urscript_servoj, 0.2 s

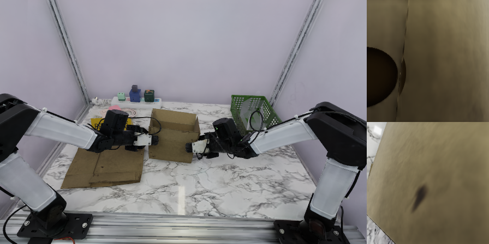R joints 48 105 49 19 -1 -65, 315 -52 77, 53 60 -60, 68 12 73, 37. L joints -31 89 34 20 11 71, 329 167 94, 61 -57 -55, -66 2 -75, 37. Camera -207 31 640, 77 -2 -64, 1 -100 5
servoj([0.8346, 1.8248, 0.8586, 0.3240, -0.0168, -1.1294]) # right
rq_move(149) # right
servoj([-0.5342, 1.5498, 0.5872, 0.3530, 0.1903, 1.2381]) # left
rq_move(151) # left

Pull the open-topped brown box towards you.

servoj([0.8966, 1.7898, 0.7873, 0.5155, 0.0939, -1.1031]) # right
rq_move(150) # right
servoj([-0.5797, 1.4726, 0.4572, 0.5085, 0.1565, 1.2252]) # left
rq_move(148) # left
